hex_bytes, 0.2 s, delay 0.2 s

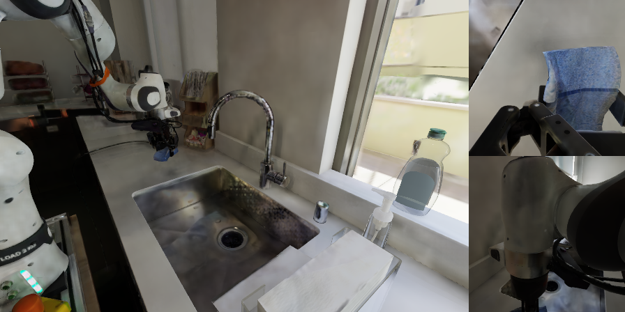R -313 392 900, 2 100 6, -95 0 31, 65. Camera 475, 0 41 91, 100 0 0

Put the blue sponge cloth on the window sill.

9DA60E70A80E7F2882438
